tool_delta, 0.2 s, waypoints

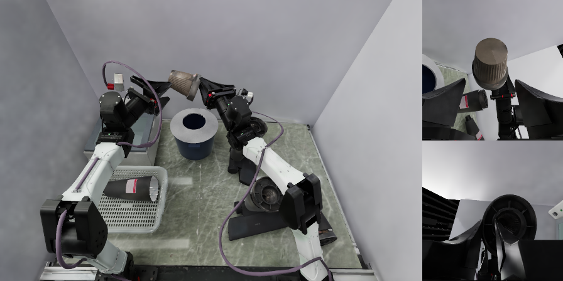R -18 436 610, -38 -25 89, -23 96 17, 22. L -145 447 570, 49 -13 87, 25 -93 -28, 87. Camera 867, 2 78 63, 100 -2 0

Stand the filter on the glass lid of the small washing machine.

R499502500500500500478 L502497504500498501500
